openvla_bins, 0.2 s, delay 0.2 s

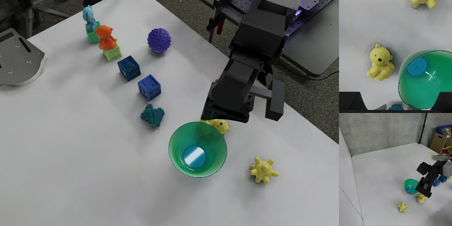R 93 -4 560, -6 58 81, -33 76 -56, 35. Camera 627, -1 -45 -89

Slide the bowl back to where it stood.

128 128 129 129 129 128 118
